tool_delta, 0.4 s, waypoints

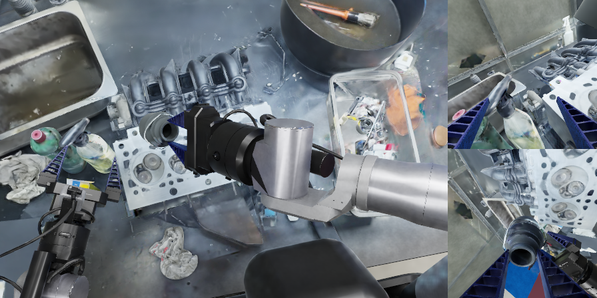R -99 676 250, -60 66 45, -2 55 -84, 42. L -294 785 236, 15 5 99, 93 33 -16, 102. Camera 1034, 0 95 30, 100 0 0

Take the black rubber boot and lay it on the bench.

R500500500500500500486 L592598555469508535501
